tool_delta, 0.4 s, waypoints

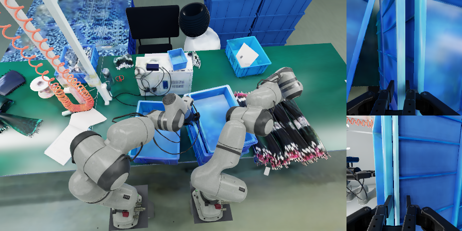R 431 1022 602, -88 42 -23, 40 91 10, 30. L 113 1022 517, 42 90 11, 87 -43 23, 25. Camera 1347, -1 87 49, 100 1 0

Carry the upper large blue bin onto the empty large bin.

R500500500500500500501 L500499502500500500501
